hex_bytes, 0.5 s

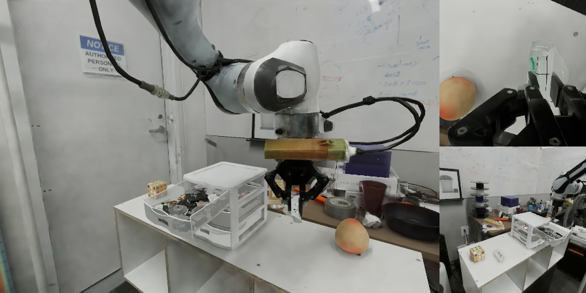R 162 233 455, 2 100 1, -96 2 29, 19. Camera 366, -1 18 98, 100 3 0

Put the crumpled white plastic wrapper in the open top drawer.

8F8DD95657FE7FFA94FFF
